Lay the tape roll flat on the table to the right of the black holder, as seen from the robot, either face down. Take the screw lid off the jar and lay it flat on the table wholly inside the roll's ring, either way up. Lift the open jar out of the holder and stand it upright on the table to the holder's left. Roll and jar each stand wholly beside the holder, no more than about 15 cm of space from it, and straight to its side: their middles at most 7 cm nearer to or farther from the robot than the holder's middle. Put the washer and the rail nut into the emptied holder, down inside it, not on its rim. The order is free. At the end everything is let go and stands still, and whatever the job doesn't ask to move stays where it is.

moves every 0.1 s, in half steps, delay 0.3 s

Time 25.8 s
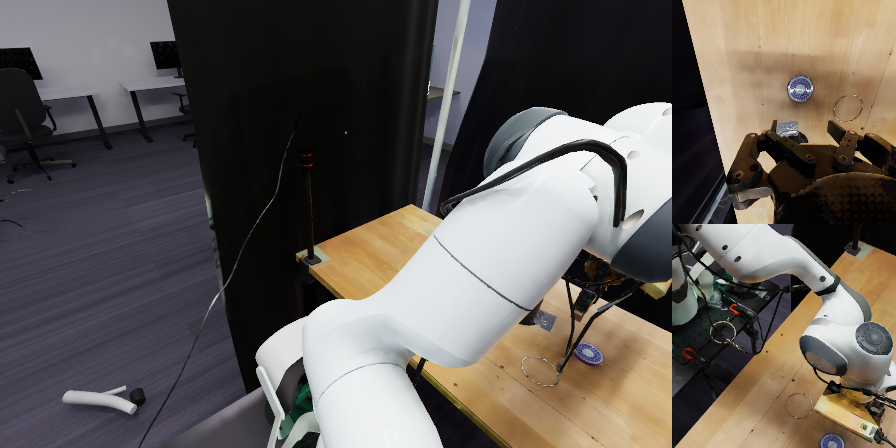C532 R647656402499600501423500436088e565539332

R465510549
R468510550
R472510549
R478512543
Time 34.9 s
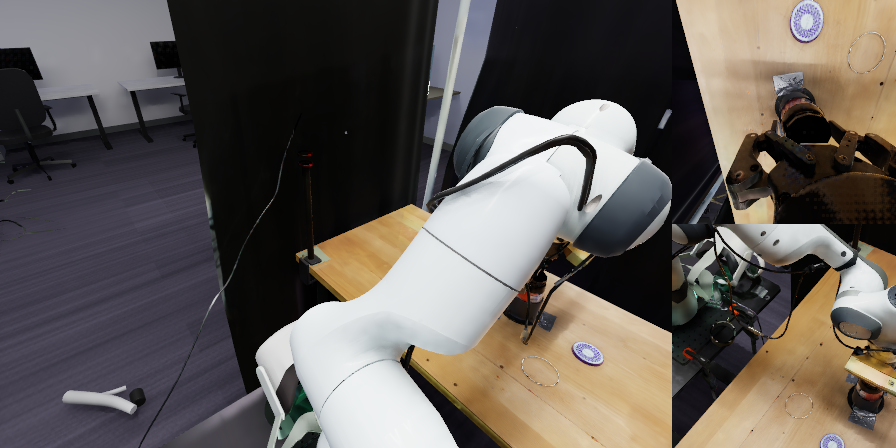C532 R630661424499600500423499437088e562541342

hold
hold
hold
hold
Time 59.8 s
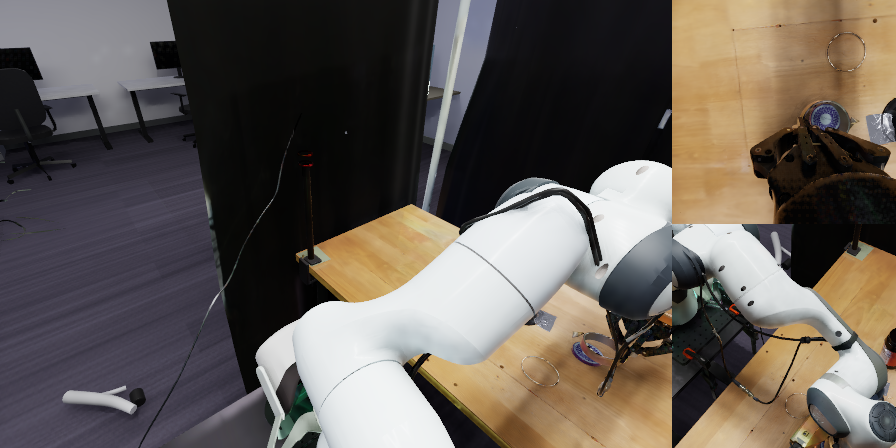C532 R664671375480596482444504582005e577562339

R489520537508502504496
R490518533505500503496
R491512524
R495506516
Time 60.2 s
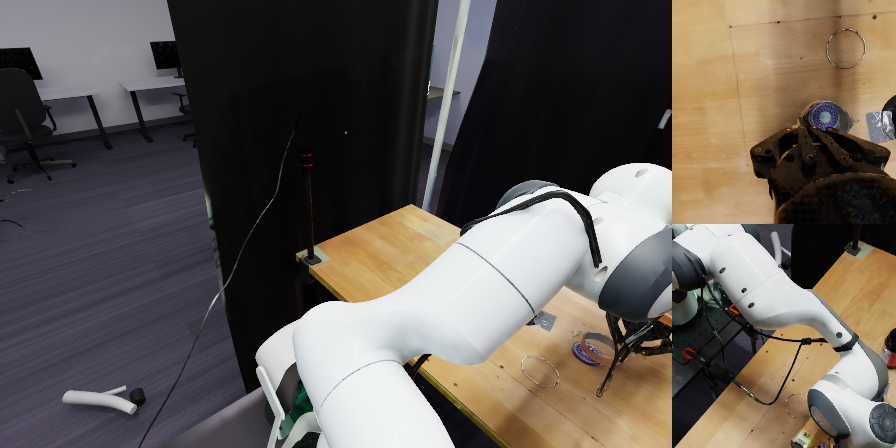C532 R664672377480597484444502583005e578563340

R498500507
hold
R503496495
R501498496
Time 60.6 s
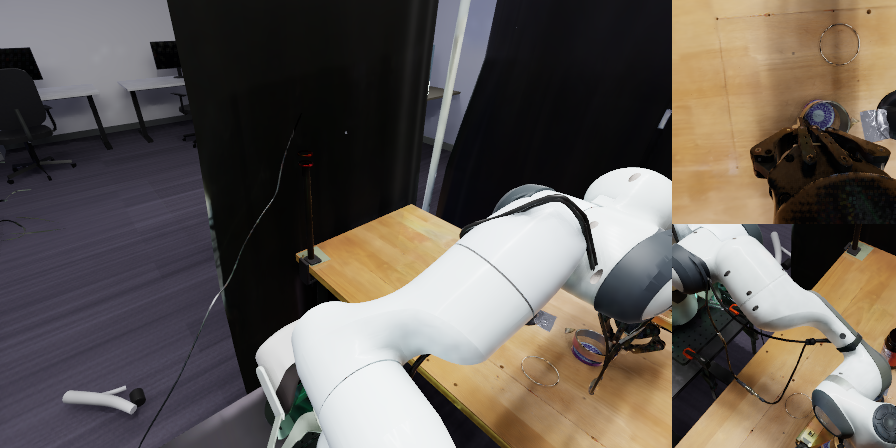C532 R663675381479597485444501583005e578565341

R500498494
R500498494
R500498494
R499498496
hold
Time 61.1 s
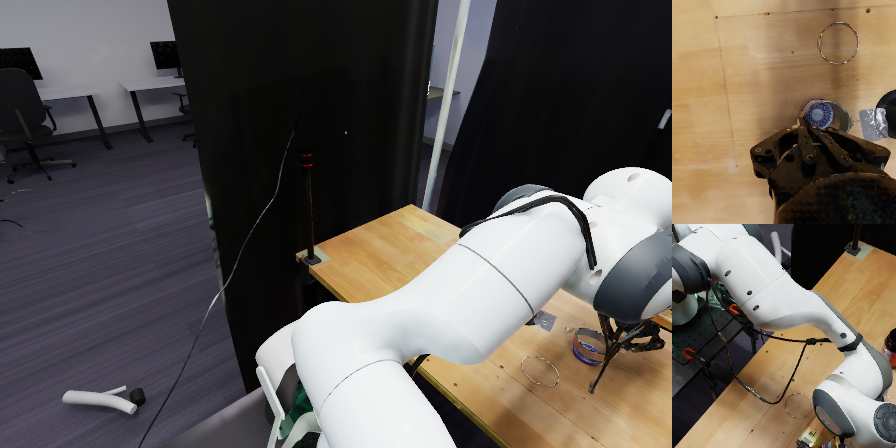C532 R663674381479597485444501583005e578565341

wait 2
R495500497
R492502496
R492504494
R490508495501500502496
R490510495
R492514494
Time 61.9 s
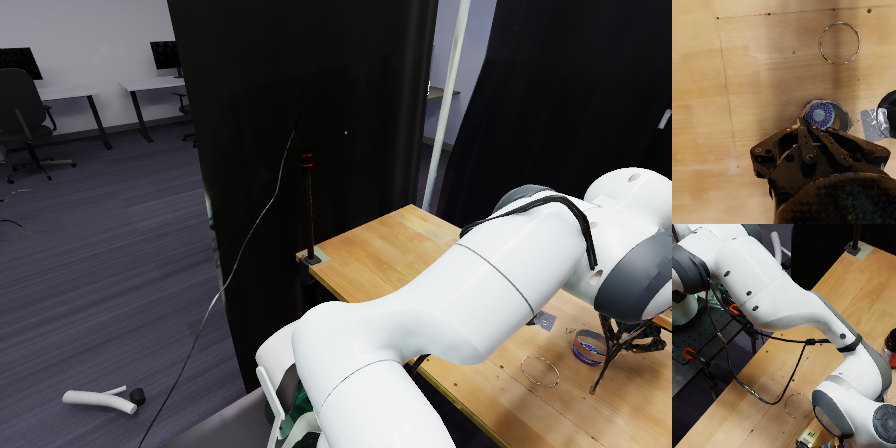C532 R663675380479597485444501583005e578565341

R491516497501500502496
R492516496
R493516498
R496518499501500502496
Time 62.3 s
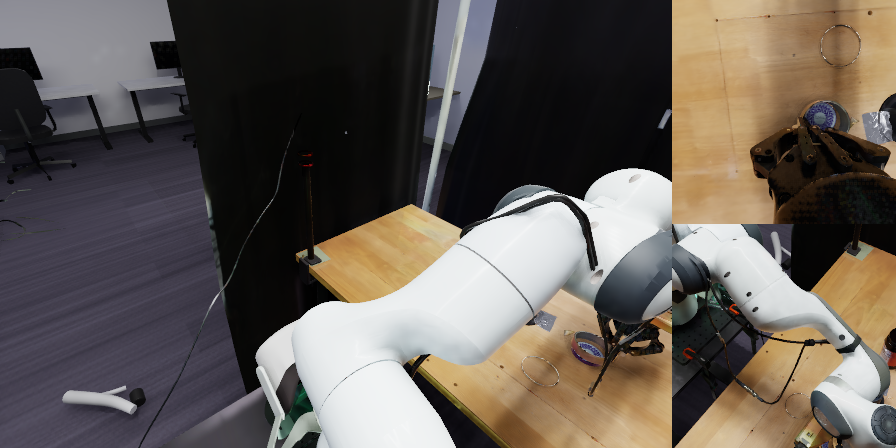C532 R662676379478596484444501583005e578565341

R498516501
R501512502
R501510502
R501510502
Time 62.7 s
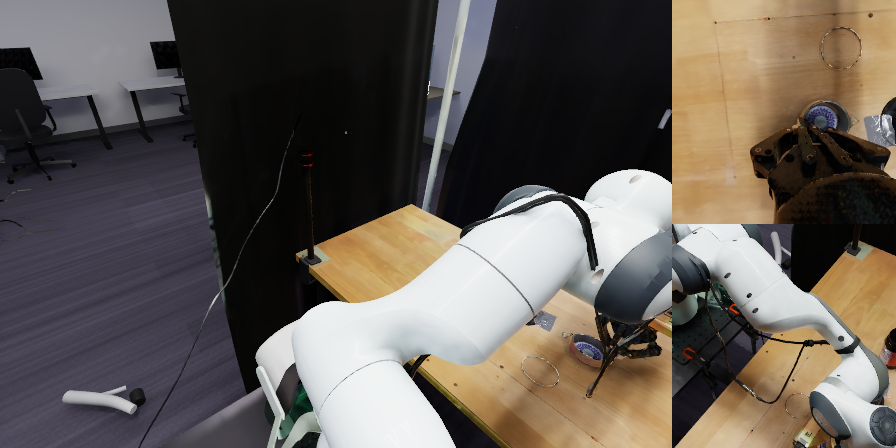C532 R661677379477596484444500583005e578565341

R501510502
R501510502
R501508502
R501508502
R503508501
R503508503
R501508504
R501508504
R501508504
R501506504
R501506504
R501504504
R501504504
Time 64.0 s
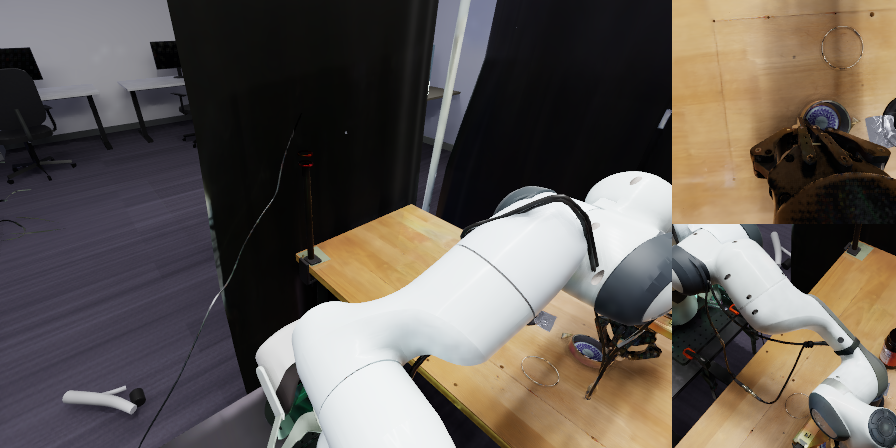C532 R661678379476596484444500583005e578566340

R501504504
R501504504
R501504504
R501504504
R501504504
R501504504
R501504504500500500520
R501504504500500500520
R501504504500500500518
R498500507500500500509
R497500509
R495500510
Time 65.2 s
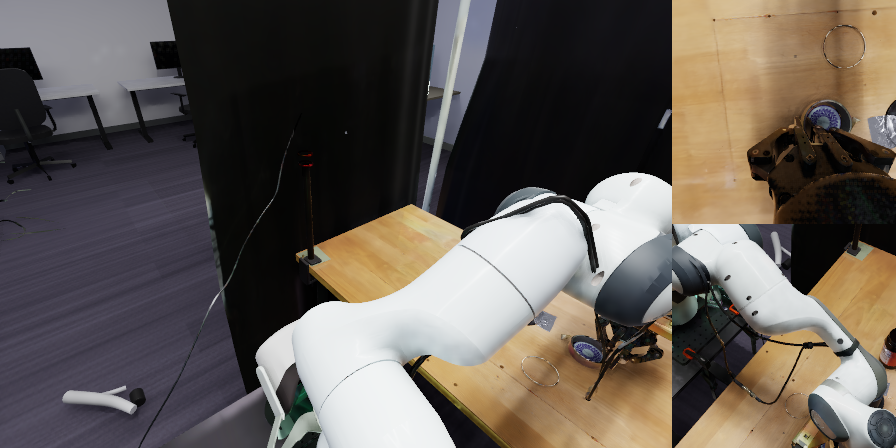C532 R661678378476596484445500583020e578566340

R495500510
R495500510
R495500510
R495500510
R495500510
R495472510
R495442510
R470414505498498501500
R444386497497496503500
R415394483494496506500
R388412473492496509500
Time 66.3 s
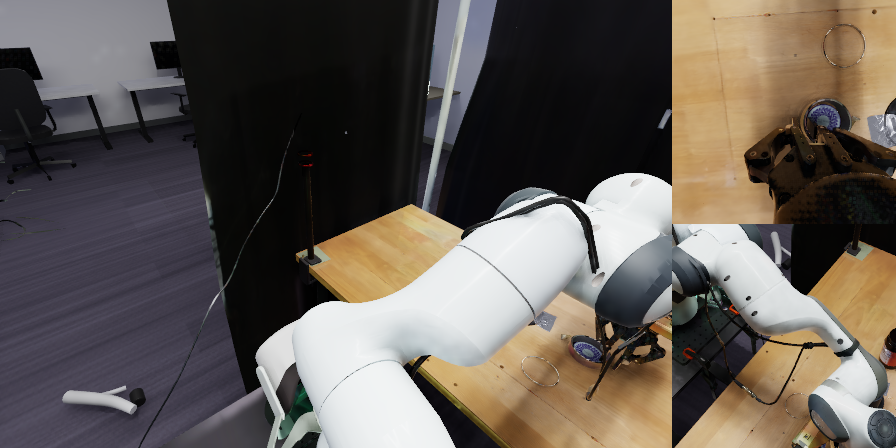C532 R662678379477596485444500583025e578565340

R373434463490494509500
R394452463490496507500
R395460462491496505500
R397464462490496503500
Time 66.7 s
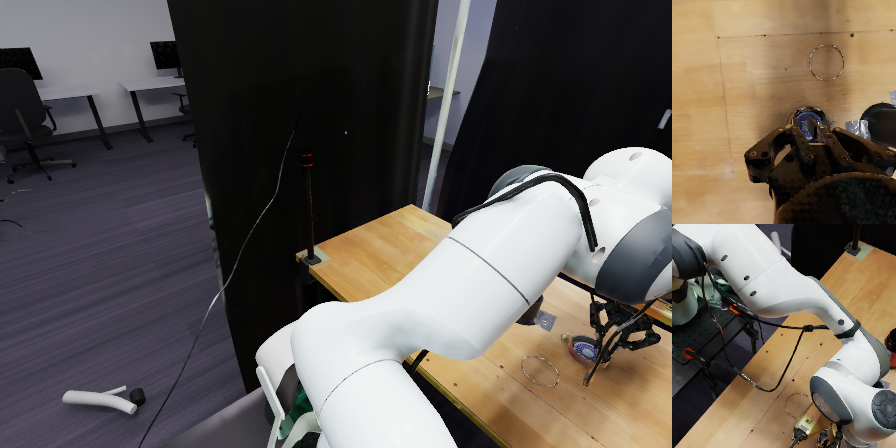C532 R654669380476596484442499582025e574556340

R390464460490496503500
R409462464492498501500
R407460465492498501500
R402458464489498499500
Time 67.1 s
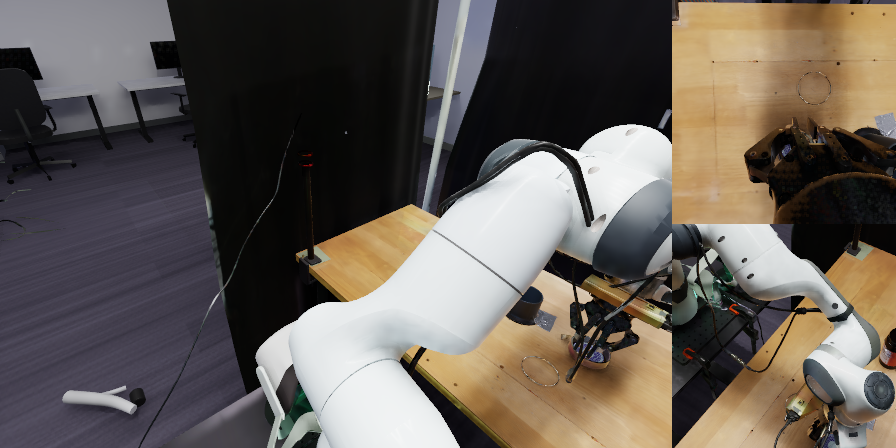C532 R641668378471594481440498580025e569548340

R393460461489496499500
R411462465489498499500
R411462464489496499500
R408462462489496497500
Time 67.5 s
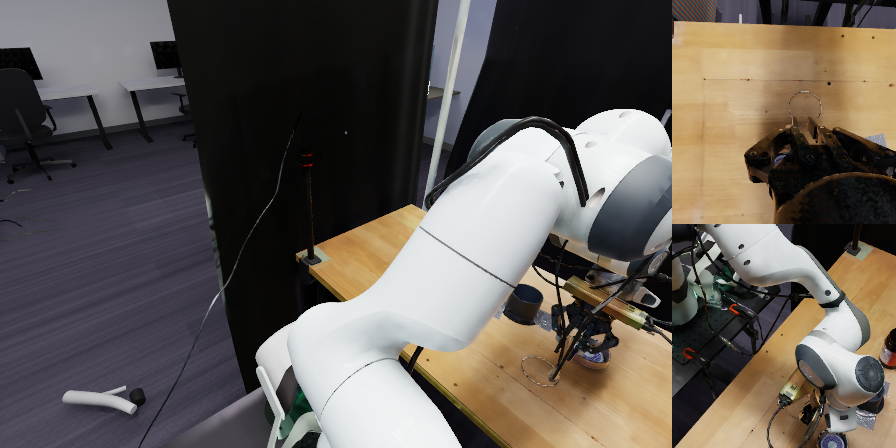C532 R629668376468592478438497579025e564541339

R399464459489496497500
R416464462491498497500
R414464462491498497500
R410464462489496497500
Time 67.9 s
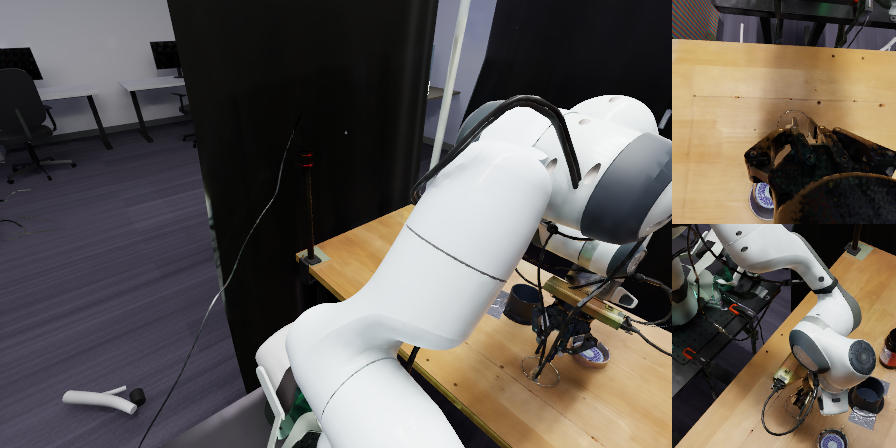C532 R616667375466591475436497577025e559536338

R401464460489496497500
R417466464491496497500
R417466464491496497500
R412466461491496497500
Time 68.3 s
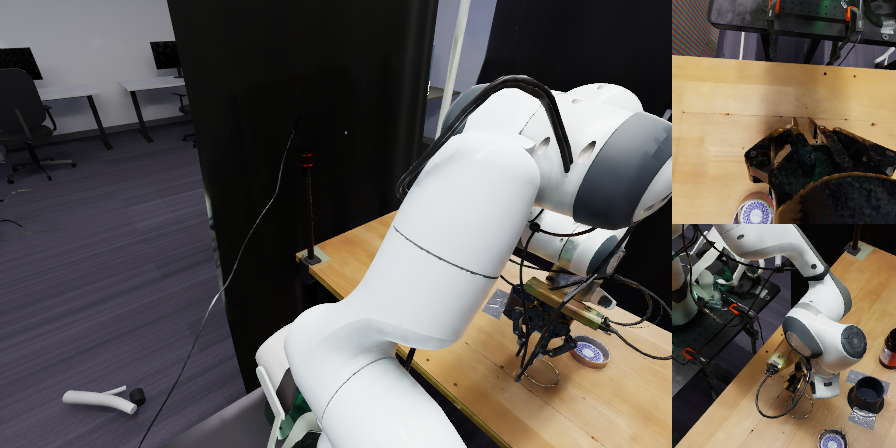C532 R604667372464589473435497576025e554531336

R403468460489496497500
R421468464490498495500
R418468466490496495500
R415468464491496497500
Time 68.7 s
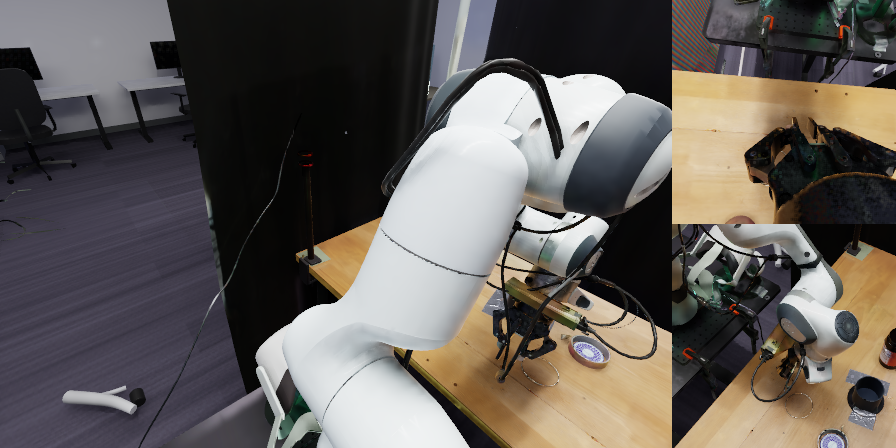C532 R591666370462587469433497574025e548527335

R404470462491496497500
R421470464492498496500
R418470466492498496500
R414470467493498498500
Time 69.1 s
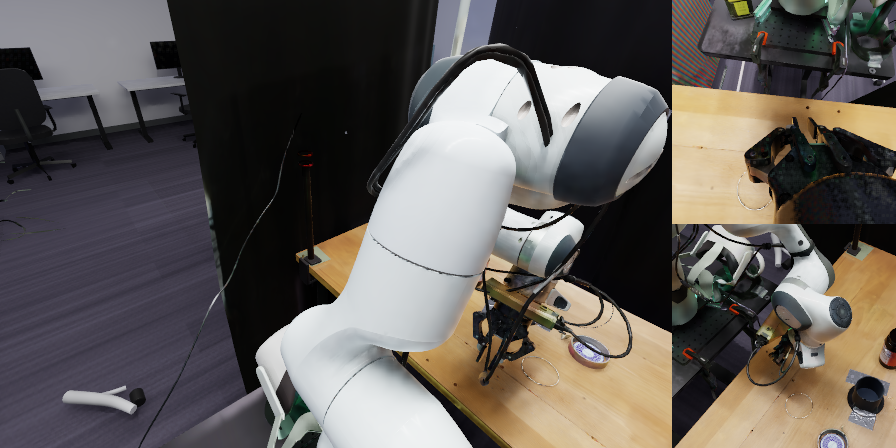C532 R581666368461586466431498572025e544524334

R401472467493498498500
R417472472493500498500
R415472471493500498500
R412472469493500498500
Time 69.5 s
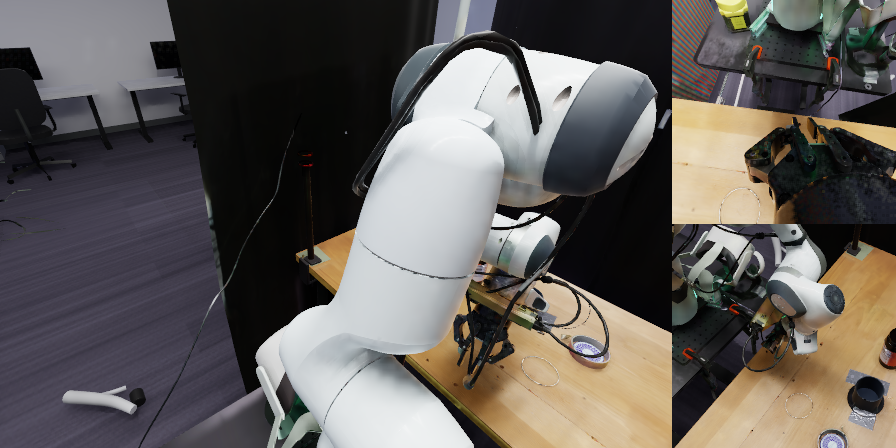C532 R569665366461584462428498570025e539521333

R402474469493500498500
R419474471495500497500
R417474470494500496500
R414474469495500497500
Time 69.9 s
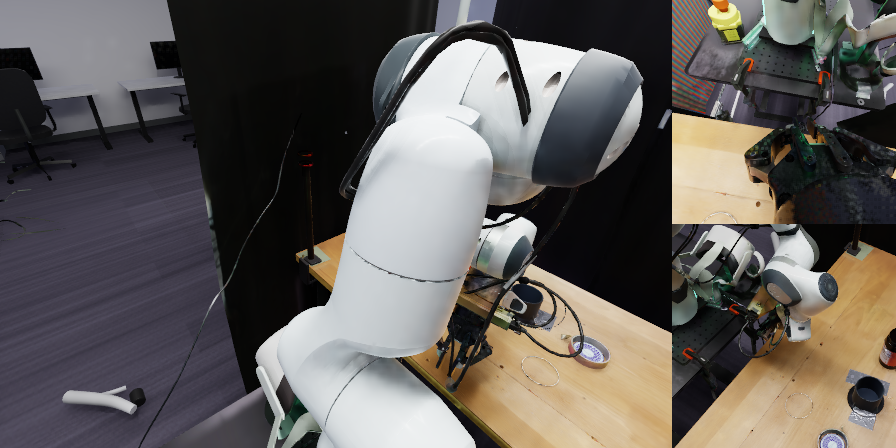C532 R557665364459582459427498568025e535519331

R405476465493498498500
R423478470494498496500
R424484466492498496500
R421490462492498496500
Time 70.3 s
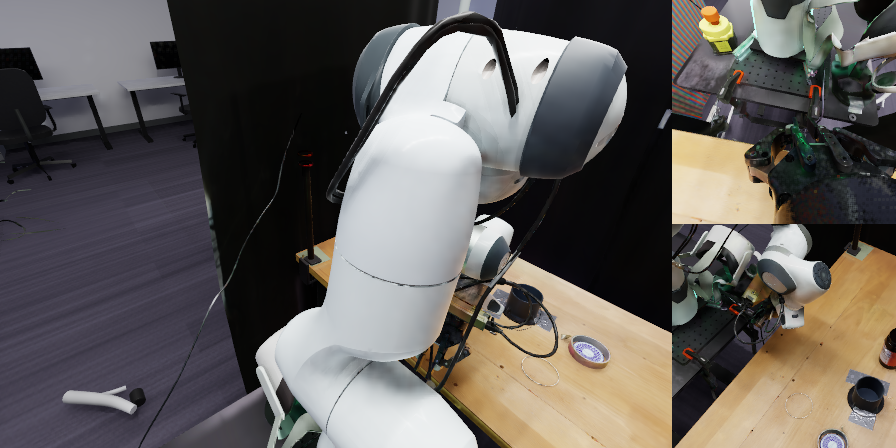C532 R545664362458579456425497567025e530517330

R418494459493500498500
R423504457494500496500
R433510454496502495500
R456504462496502493500
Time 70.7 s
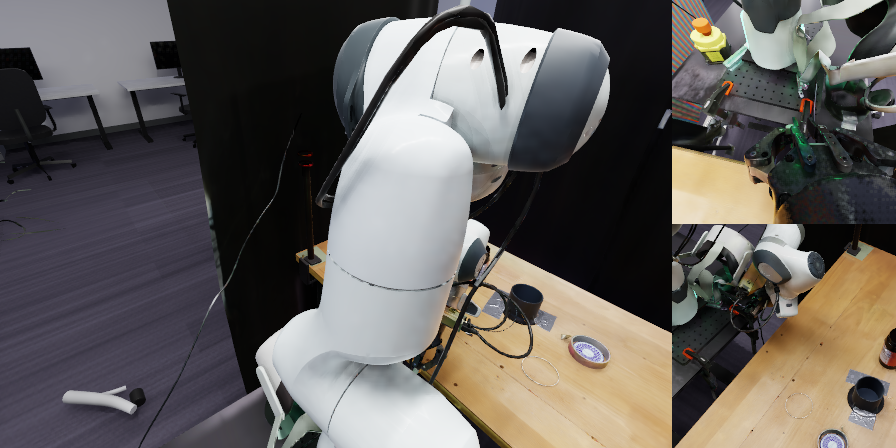C532 R533665360457577453424497564025e526516330

R467508462498502492500
R474508464498504492500
R474510466498504492500
R479506469498504494500
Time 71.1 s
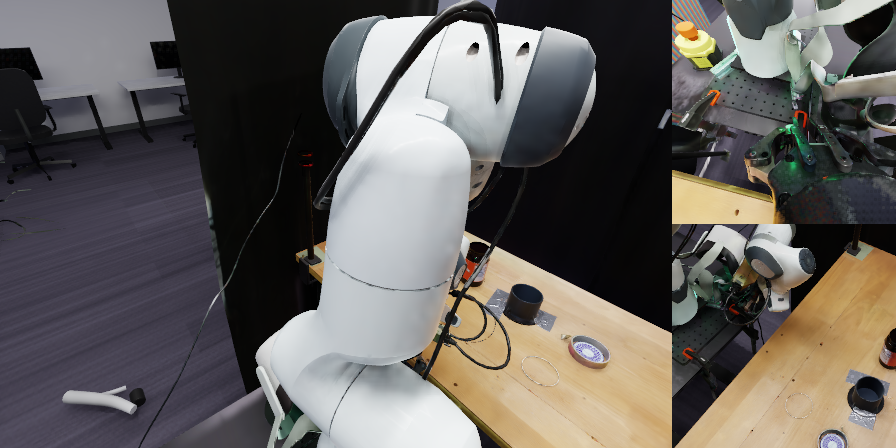C532 R524668356457576451423497563025e525516331

R481506473498502494500
R484506476496502495500
R484506478496502495500
R486508477496502495500
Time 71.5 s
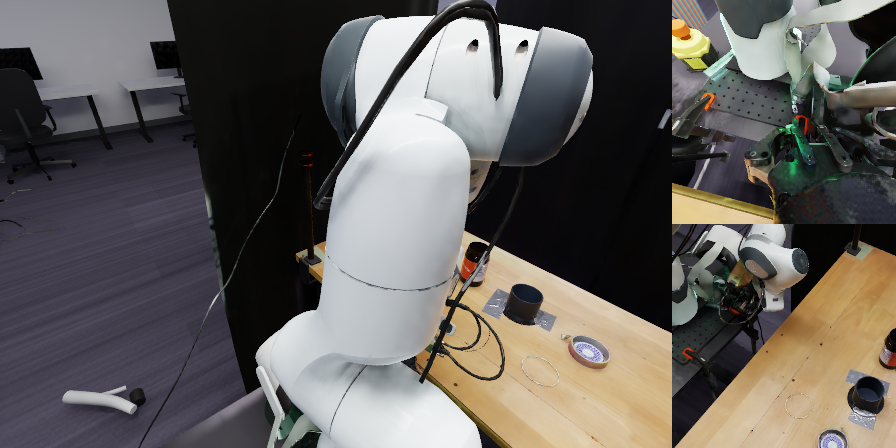C532 R521670353457577452423497564025e524516331

R486508477496502495500
R486508477496502495500
R487504479496502495500
R490500482496504495500
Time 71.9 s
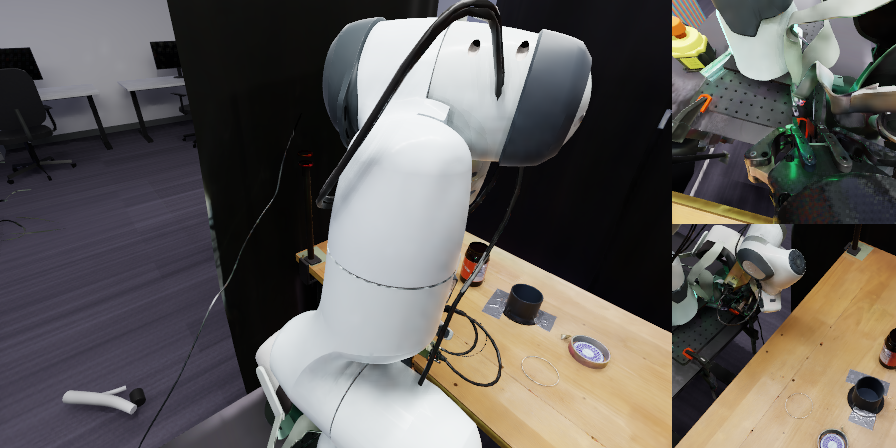C532 R519673351458577452423497564025e525516332

R491496484496504495500
R494494487496504495500
R494492487496502495500
R496492487496502495500
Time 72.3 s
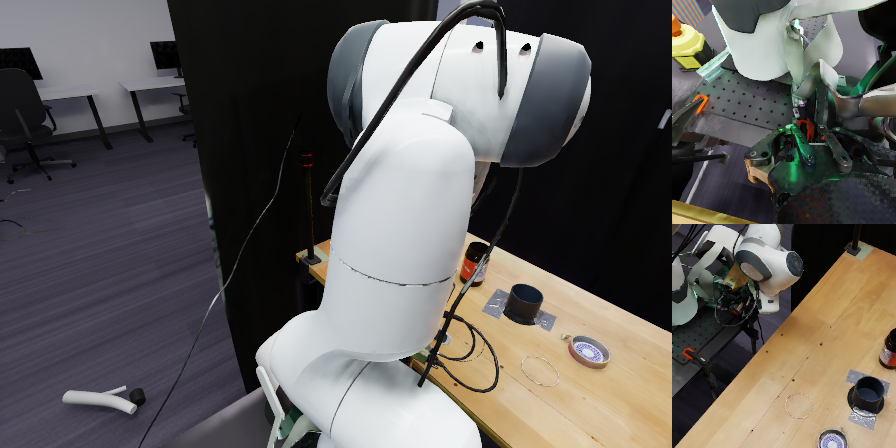C532 R518674350458577452423497564025e526517333

R496492487496502495500
R496492489498502494500
R499492492
R501492496
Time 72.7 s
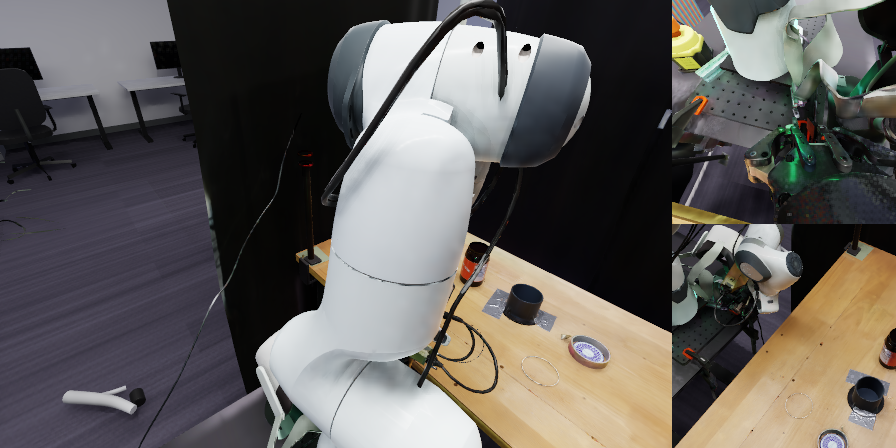C532 R518674350457576452423498564025e526517333

R503492497
R502494499
hold
hold
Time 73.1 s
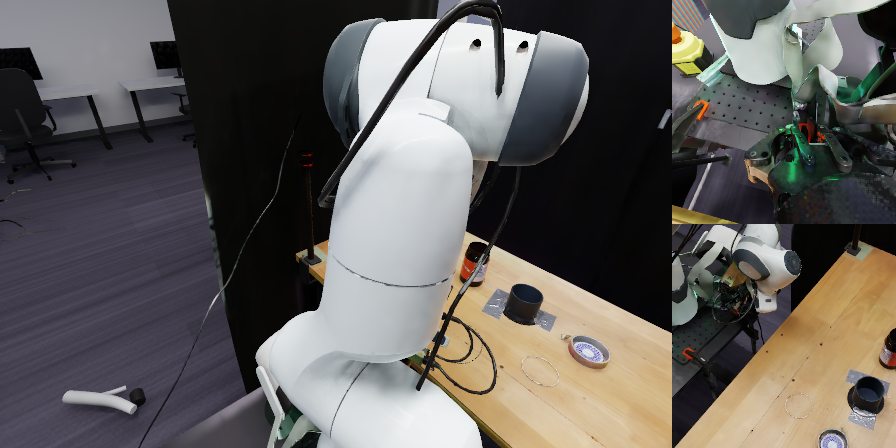C532 R518674349458577451424500565025e525516332

hold
hold
hold
R491512492
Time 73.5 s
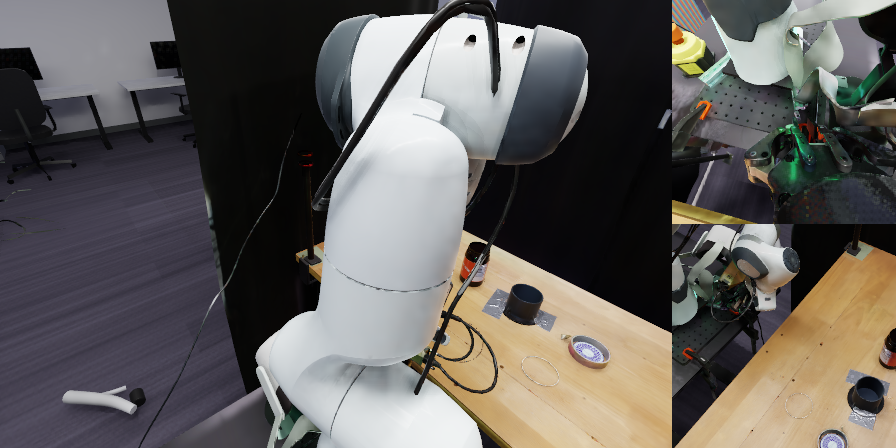C532 R518673349459578452424500565025e523516331

R486522483
R483526480
R481530481
R485528486
R486526490
R489524493
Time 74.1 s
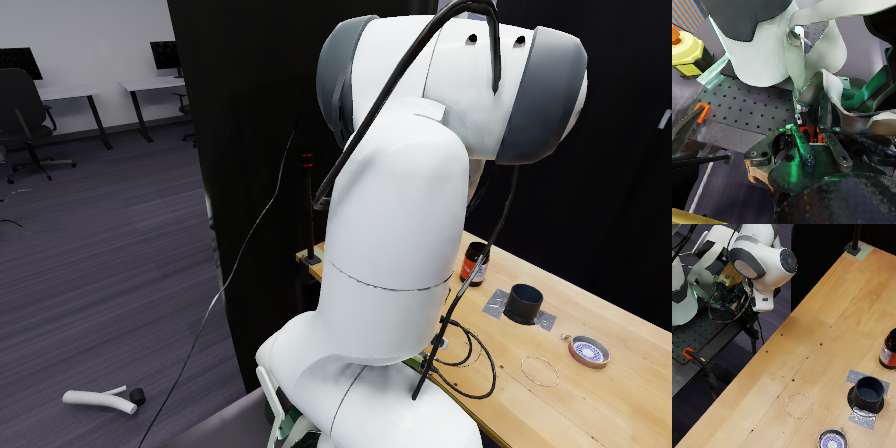C532 R517675346460578452424501565025e524516331

R489522493
R489520493
R491518497
R493516498
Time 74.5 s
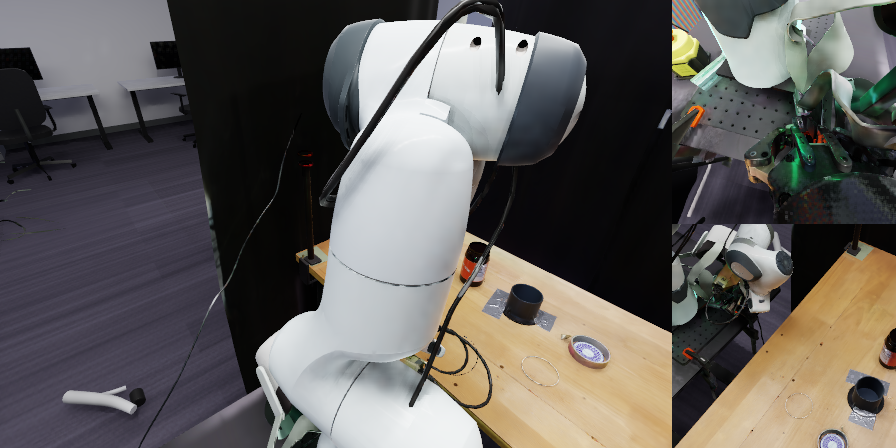C532 R515678344460578451424501565025e525517333

R494514500
R496514501
R496512501
R496512501
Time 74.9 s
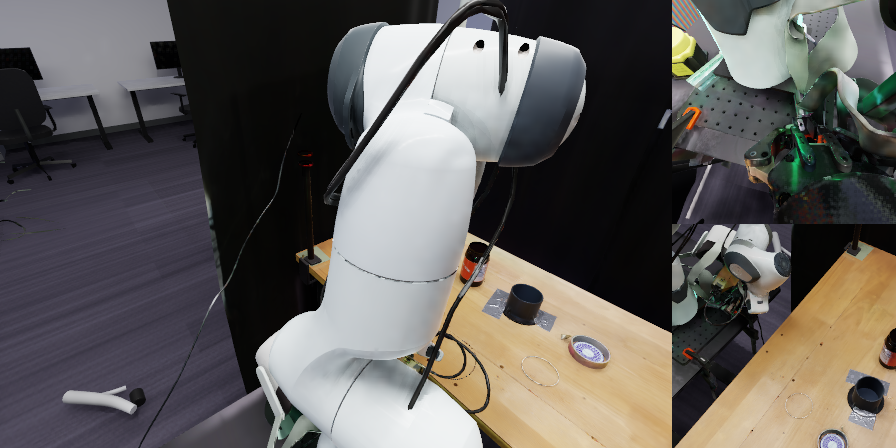C532 R514679343460578451424501565025e526517334

R497510503
R497508503
R497508503
R497508503
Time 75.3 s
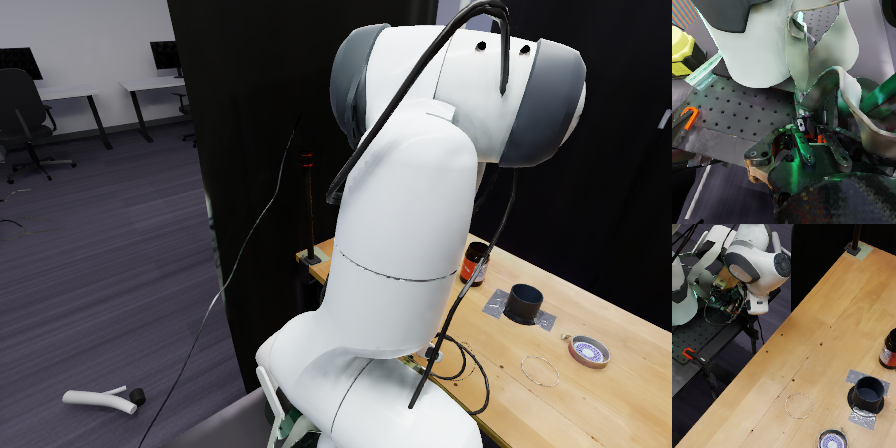C532 R514680343460578452424501565025e526518335

R499508503
R499506503
R499504504
R499504504
R499504504
